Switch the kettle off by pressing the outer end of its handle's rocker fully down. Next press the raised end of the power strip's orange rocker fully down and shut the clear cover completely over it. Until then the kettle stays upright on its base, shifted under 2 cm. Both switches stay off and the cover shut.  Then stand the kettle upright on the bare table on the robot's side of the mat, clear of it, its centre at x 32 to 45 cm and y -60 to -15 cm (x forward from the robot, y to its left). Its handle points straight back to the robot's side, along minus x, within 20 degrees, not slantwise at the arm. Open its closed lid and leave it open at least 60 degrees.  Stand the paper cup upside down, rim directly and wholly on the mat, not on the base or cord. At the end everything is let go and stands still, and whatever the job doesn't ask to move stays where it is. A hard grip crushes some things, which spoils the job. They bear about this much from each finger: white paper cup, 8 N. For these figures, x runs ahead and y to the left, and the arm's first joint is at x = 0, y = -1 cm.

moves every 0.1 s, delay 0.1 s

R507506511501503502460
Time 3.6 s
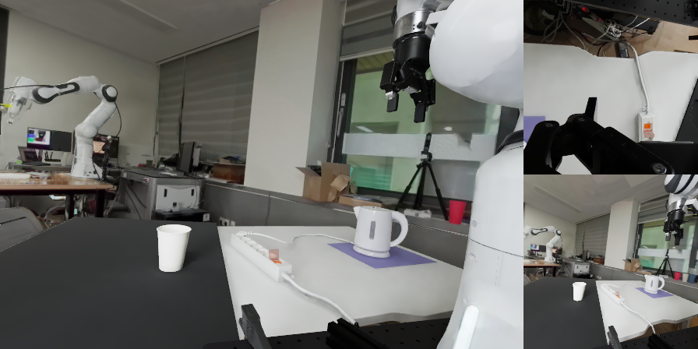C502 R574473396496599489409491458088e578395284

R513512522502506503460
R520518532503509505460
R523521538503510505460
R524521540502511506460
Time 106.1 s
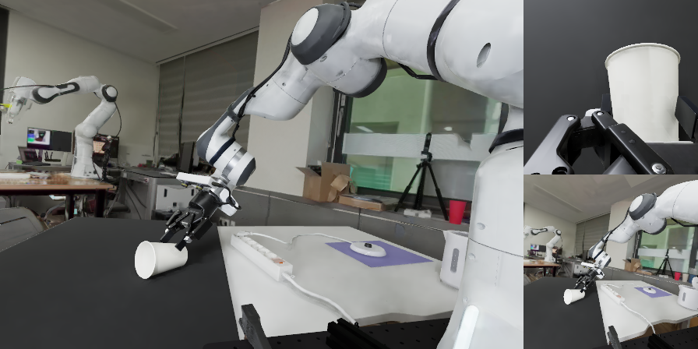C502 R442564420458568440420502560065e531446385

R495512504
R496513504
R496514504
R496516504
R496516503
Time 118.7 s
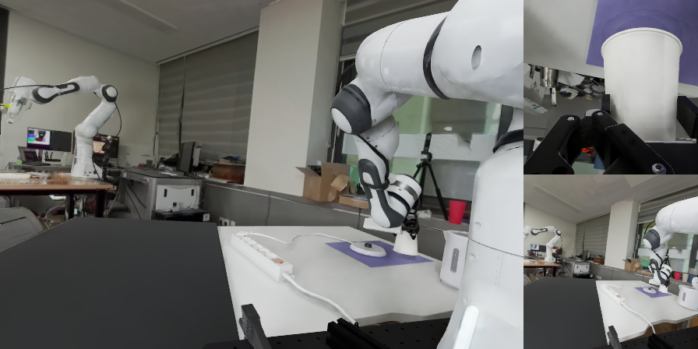C502 R645562503565567537443510582065e557459396

R505498511505500501500
R504497510505500501500
R504496510505500501500
R504495510505500501500
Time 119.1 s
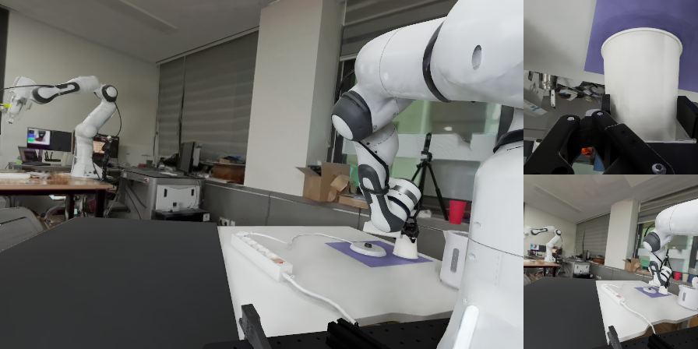C502 R645565503565567537443510582065e558462397

R504497510505500501500
R503499509505500501500
R503500508505500501500
R503499508504499501500
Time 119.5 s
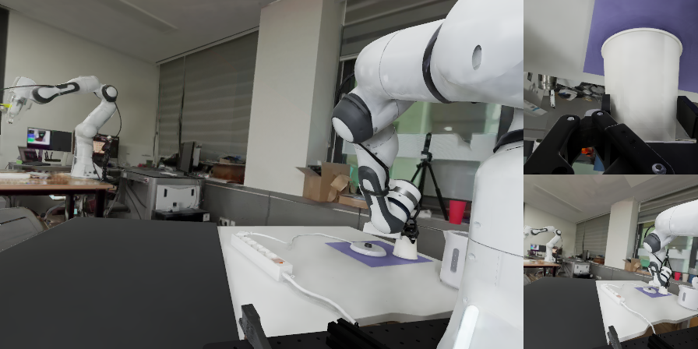C502 R645565504565566538443509582065e558463397

R502499507504499501500
R502498507504500501500
R502498507504500501500
R502498506504500501500
R501498506503500501500
R501498506503500501500
R501498506503500501500
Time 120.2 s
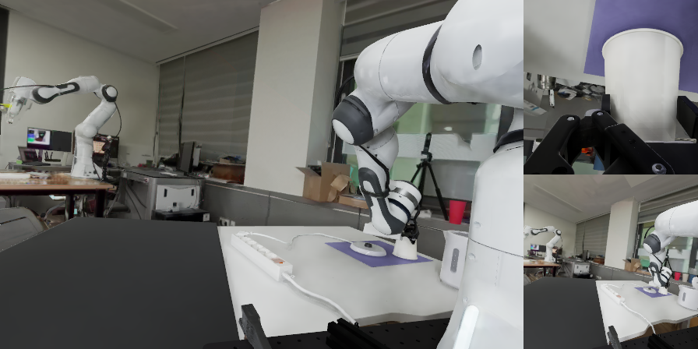C502 R646566504565566538443508582065e558464397

R501498506503499501500
R501498505
R501497503
R501497502
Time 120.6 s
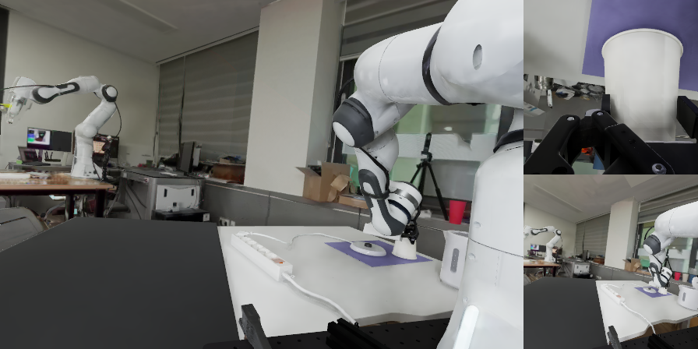C502 R646566505564565540443506582065e558465397

R500497501
R500497501
R500497500
R501497500
R501498499
R501498499
R500498499500500500523
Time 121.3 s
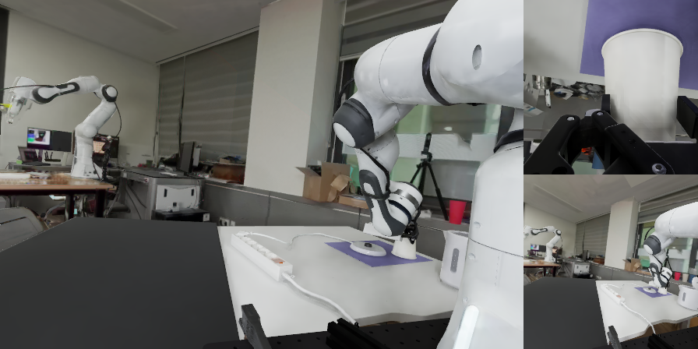C502 R646566505564565541443505582065e559465397

R500498499500500500523
R500498499500500500521
R500499499500501500512
hold
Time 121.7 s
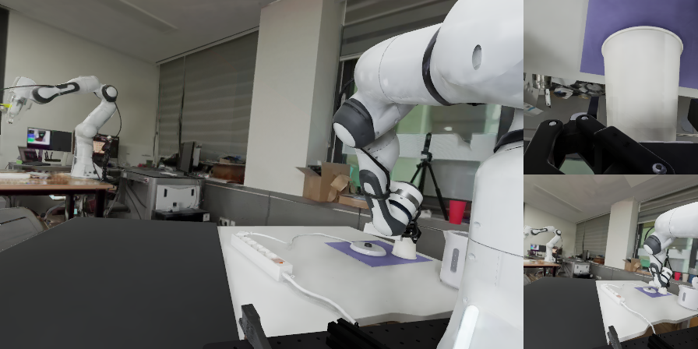C502 R646565506564565541443505582086e559465397

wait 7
R490491493
R482482487
R475472482
R472465478
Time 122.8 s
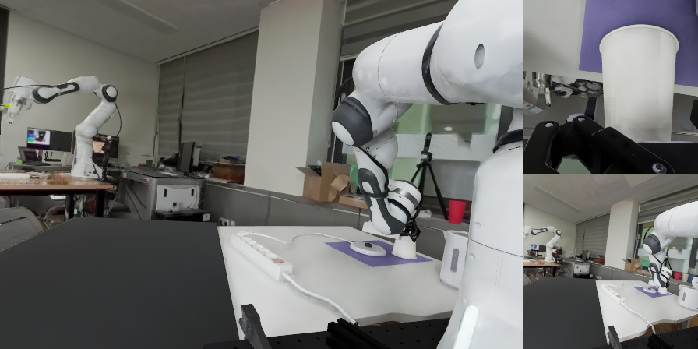C502 R644563505564565541443505582088e556463396

R474459476
R478457475
R481455476
R483454476
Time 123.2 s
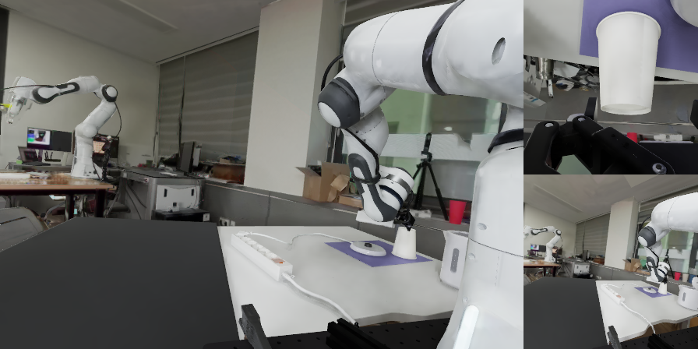C502 R637552503565564541443505582088e548454394

R488467480
R493481483497498501500
R497493486496498500500
R500498489496498500500
